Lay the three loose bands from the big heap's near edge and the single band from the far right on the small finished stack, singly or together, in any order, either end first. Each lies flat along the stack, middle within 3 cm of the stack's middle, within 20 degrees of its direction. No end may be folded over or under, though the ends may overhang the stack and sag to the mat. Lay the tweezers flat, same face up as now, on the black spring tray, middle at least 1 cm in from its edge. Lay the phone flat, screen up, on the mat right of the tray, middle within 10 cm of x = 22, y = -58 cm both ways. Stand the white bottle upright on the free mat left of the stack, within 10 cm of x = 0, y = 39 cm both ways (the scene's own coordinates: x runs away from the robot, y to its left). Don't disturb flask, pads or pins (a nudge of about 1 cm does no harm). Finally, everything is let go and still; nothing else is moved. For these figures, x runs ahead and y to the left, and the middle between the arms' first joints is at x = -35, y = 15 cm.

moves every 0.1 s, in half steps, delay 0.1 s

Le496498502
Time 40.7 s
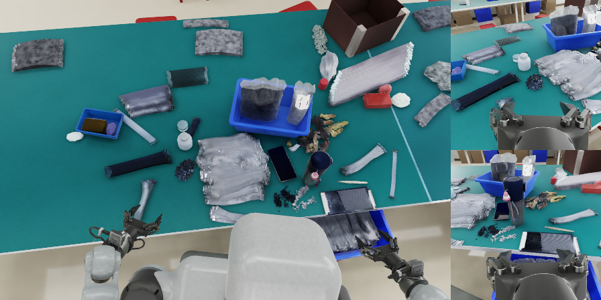C563 R635802321476557578596504527090e585780202 L441799345530558576592502462089e424755199

L499504502498502499500e485496505
L497510505497504498500e470490512
L491518507495504497500e455484517
L490524508492506498500e442476523
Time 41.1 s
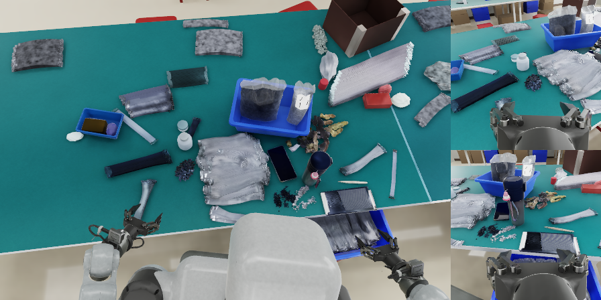C563 R635802321476557578596504527090e585780202 L441800346532558575592500460089e420754201

L488528512490506497500e431472533
L484530516490506497500e423464543
L480534518488506497500e417458553
L475536522485506498500e413452564
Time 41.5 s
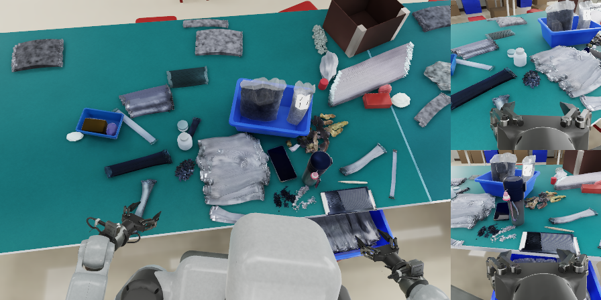C563 R635802321476557578596504527090e585780202 L440804350538561570590495456089e405748209

L472538528485506498500e413446576
L469538533484504500500e414442589
L466540541483502501500e421438602
L467538548482502503500e427434615
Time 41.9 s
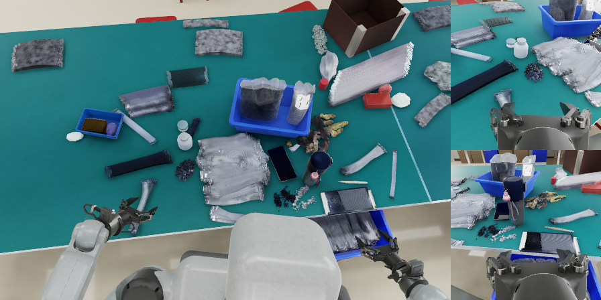C563 R635802321476557578596504527090e585780202 L435811356542567561588488454089e388737226

L465538554481502505500e437432625
L467534564483500506500e451432634
L469532572483496509500e464432642
L474530578484496511500e480434647
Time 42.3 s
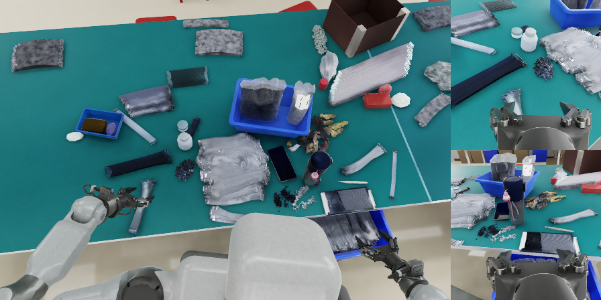C563 R635802321476557578596504527090e585780202 L430818369540575552588484455089e376723252

L484526586487496511500e497438650
L490522592488496512500e513444650
L501520596490494513500e527450649
L508514600494494515500e542452644
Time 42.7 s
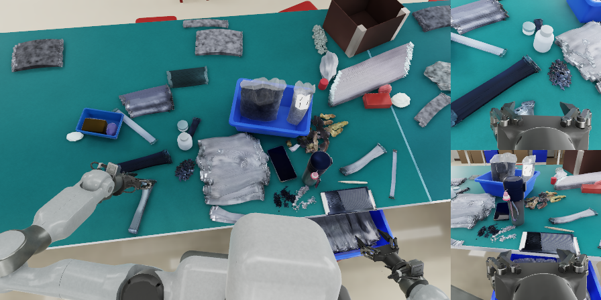C563 R635802321476557578596504527090e585780202 L429823387533583546590486460089e376711283

L522512599495496513500e555460638
L531512596495496513500e566468628
L540508594497494512500e572474617
L551506586500494512500e577478604
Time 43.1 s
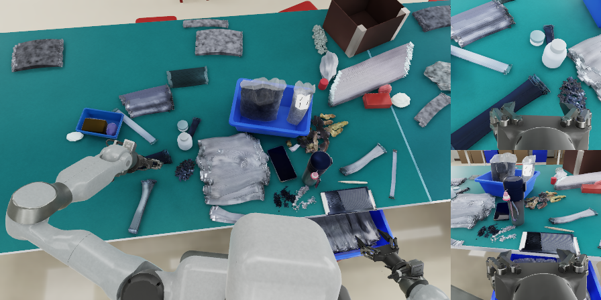C563 R635802321476557578596504527090e585780202 L436824407525587543593492464089e387702311

L556506578501496510500e578484591
L559506568500498507500e578490579
L556504562500498507500e574492567
L554502553502498508500e569496555
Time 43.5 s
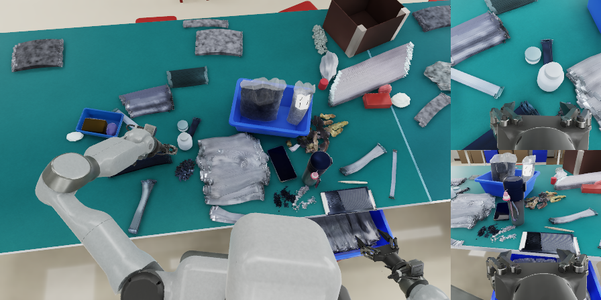C563 R635802321476557578596504527090e585780202 L449825422519588544594497466089e403699329

L552502542501498505500e559498545
L544502531e548500533
L528502524502498504500e533500522
L512502514e521500512
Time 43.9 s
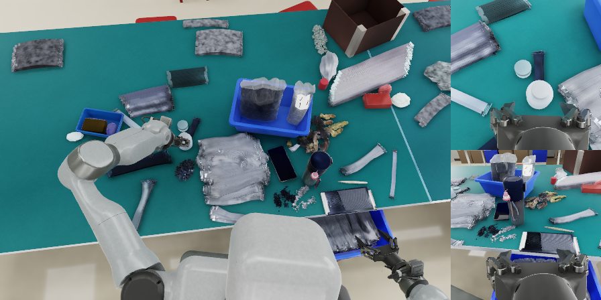C563 R635802321476557578596504527090e585780202 L459825430516588545594500467089e414698338

L505504503e509500505
L497502501
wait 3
L504526509
L508546514
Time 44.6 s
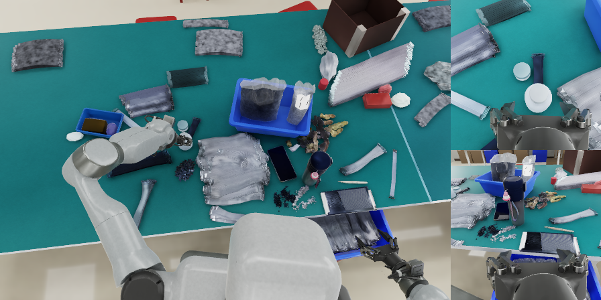C563 R635802321476557578596504527090e585780202 L461826432515588545595501468089e417699339

L511548513
L504524509
L504516512
L505520515
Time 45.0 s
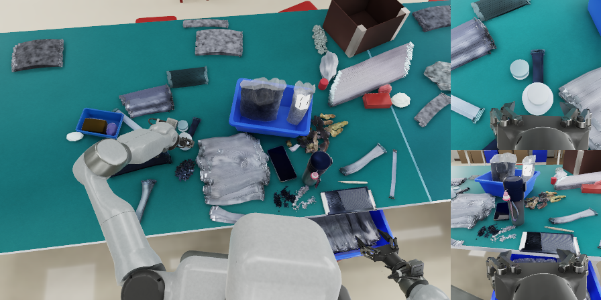C563 R635802321476557578596504527090e585780202 L462833434514588545595501468089e421704342

L504522512
L503516511
L503512511
L505510508
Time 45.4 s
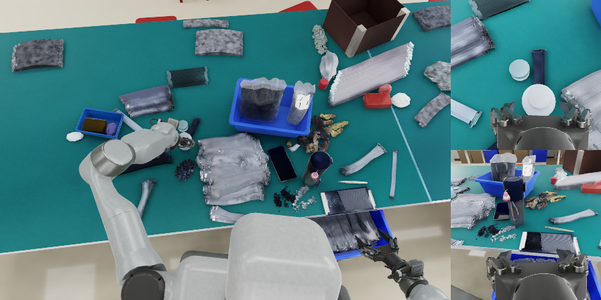C563 R635802321476557578596504527090e585780202 L463837436514588545595501468089e424707344

L503510507
L503510507
L503510507
L503508507
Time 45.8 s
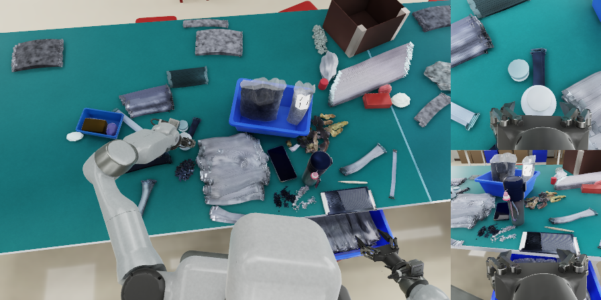C563 R635802321476557578596504527090e585780202 L463839437514588545595501468089e425709344

L502504504
hold
hold
hold
L502498501499500497463
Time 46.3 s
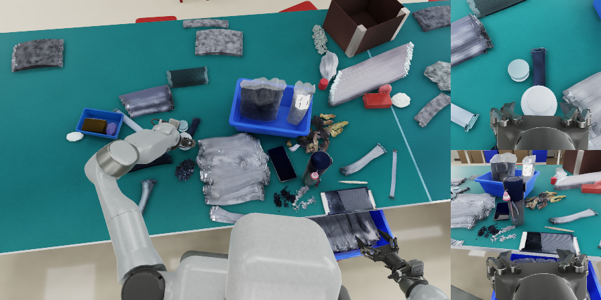C563 R635802321476557578596504527090e585780202 L463840437514588545595501468089e426710345

L502498501499500497463
L497500501500500500474
L498502499500500500489
L498502499500500500489
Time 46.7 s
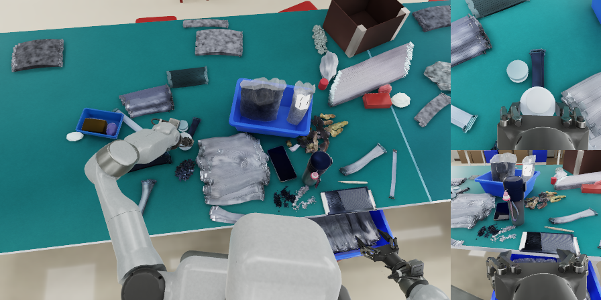C563 R635802321476557578596504527090e585780202 L464840437515588545595500468064e425709344

L498502499500500500489
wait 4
L497456489
L496410479
L501418463501506498490
L508454440501512498490
L502484422497512501490
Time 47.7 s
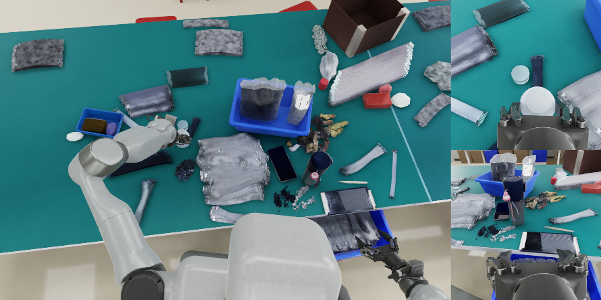C563 R635802321476557578596504527090e585780202 L462827432516588545594501466064e418700340

L503488425498512499490
L505490429501514498490
L499498423500512500490
L504498451498508499490
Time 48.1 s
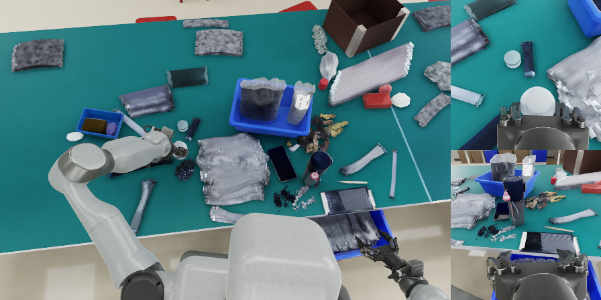C563 R635802321476557578596504527090e585780202 L461826417519588544591501458064e410695334

L505496452499508497490
L500494442501512498490
L499500423498512499490
L505498449498508499490
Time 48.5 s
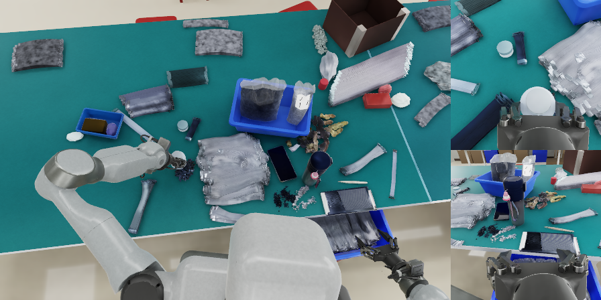C563 R635802321476557578596504527090e585780202 L460826405522588542588501452064e404693328

L505494452501508498490
L500494442503512499490
L499500423498512499490
L504498451498508499490
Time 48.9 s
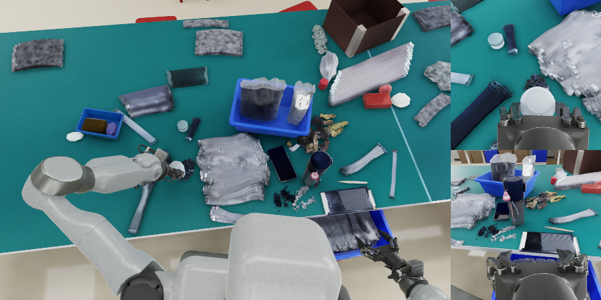C563 R635802321476557578596504527090e585780202 L459827393525588541584501446064e398691322

L504494454501508498490
L500494442501510498490
L499498423498512499490
L504496451498508499490
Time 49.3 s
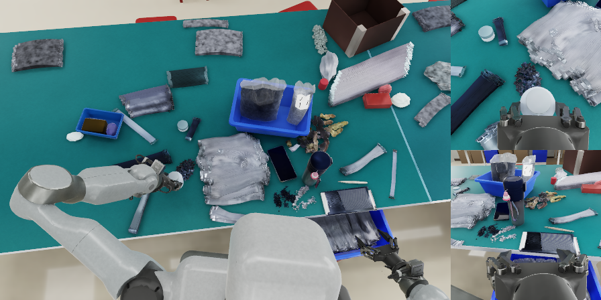C563 R635802321476557578596504527090e585780202 L459827382527588539580501440064e393691316

L504504454499510497490
L499512443501514498490
L497518431498512499490
L503508455498508499490e496496491
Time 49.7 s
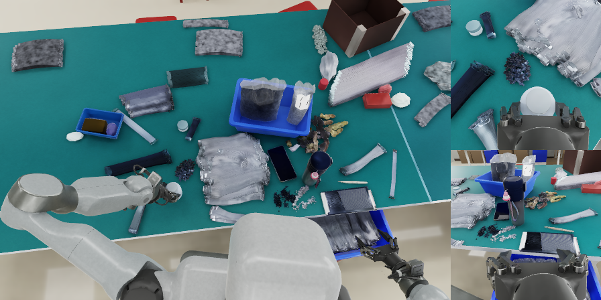C563 R635802321476557578596504527090e585780202 L458829370530588536575501434064e390691311

L504516477500508500490e507502509
L504526489500508500490
L501532487498506499490
L501524494
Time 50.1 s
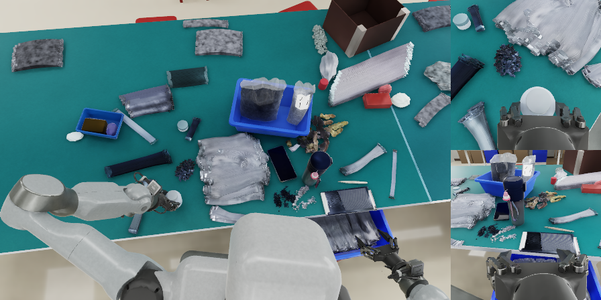C563 R635802321476557578596504527090e585780202 L458833365532588534572501430064e390692312

L500518496500504500490
L502514497
L503510499502504501490
L503510499
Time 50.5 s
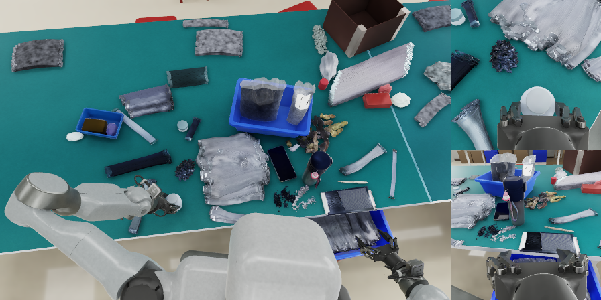C563 R635802321476557578596504527090e585780202 L458837363533588533570501429064e391694314

L503508499
L503508499501504498490
L503508499
L502504501
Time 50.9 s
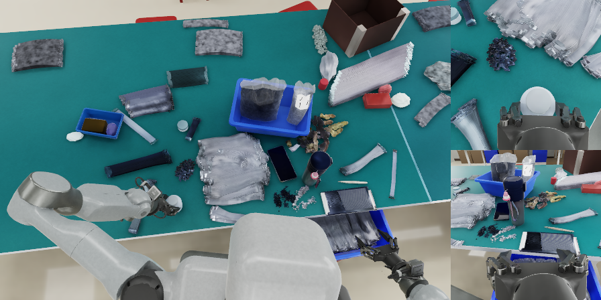C563 R635802321476557578596504527090e585780202 L458840362534588533569501428064e391696315

hold
hold
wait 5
L503500502500502500519
L503500502500502500519
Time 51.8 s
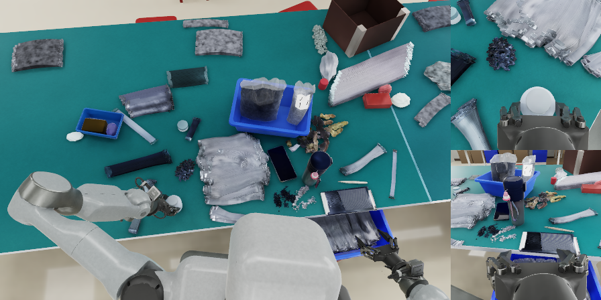C563 R635802321476557578596504527090e585780202 L458840362534588533569501427066e391696315

L502498501500500500514
hold
hold
hold
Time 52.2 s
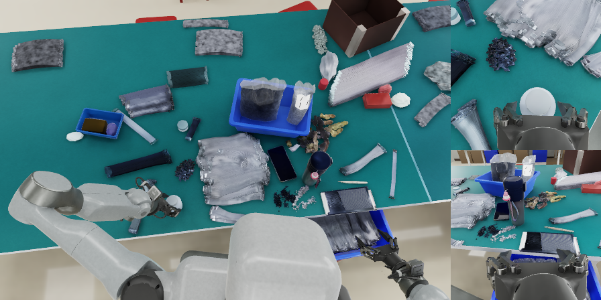C563 R635802321476557578596504527090e585780202 L458840362534588533569501427081e391695314

hold
L491464492
L484428484
L485412482
L485410479
L491448488
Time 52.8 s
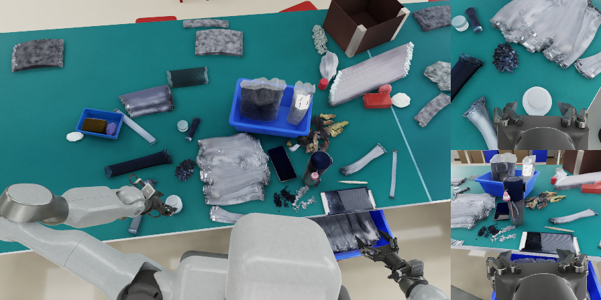C563 R635802321476557578596504527090e585780202 L455826359533588533569501427081e386688303

L499484497
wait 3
R501498503e504498500
R501492510502496497500e514494499
R502482520501492494500e533488499
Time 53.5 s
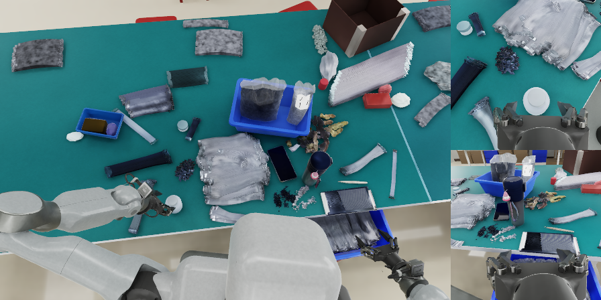C563 R635802321475557579596503528090e587780202 L454822358534588533569501427081e384685298

R503474530501488491500e552482499
R503466541503486488500e567474501
R498462550502482485500e579464501
R489458557501478482500e592456506
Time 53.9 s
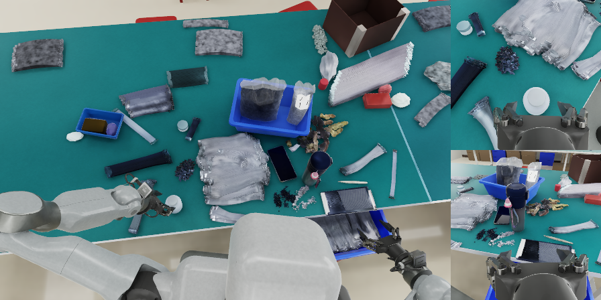C563 R636796328473557578594496535090e597776202 L454822358534588533569501427081e384685298

R483454564501474482500e604446513
R471454569501470482500e612434520
R460456571500468481500e615424529
R445462572499468483500e615412541
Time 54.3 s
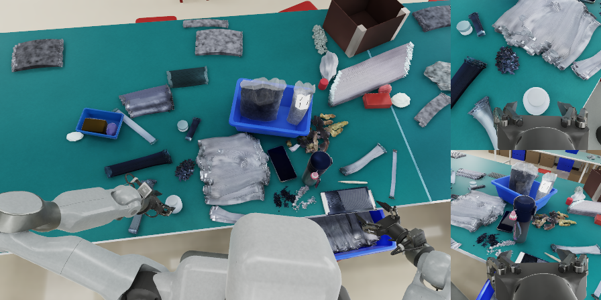C563 R631786341466558574585485551090e616765205 L454822358534588533569501427081e384685298

R432470571499466483500e614404552
R419480566494464483500e608394565
R408490561490464485500e602386582
R399500556490464485500e592380595
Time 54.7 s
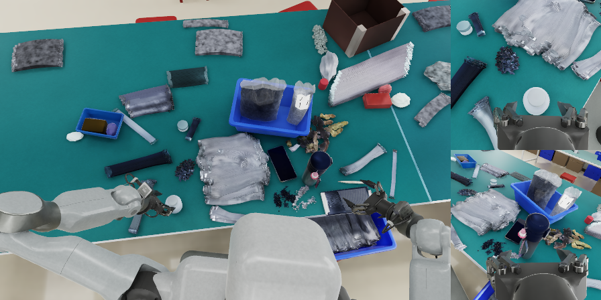C563 R617779356457563565569478568090e637746216 L454822358534588533569501427081e384685298

R393514546488464486500e576378606
R387528533485466486500e561376616
R389538522485468486500e544376626
R389550511482468487500e528380633
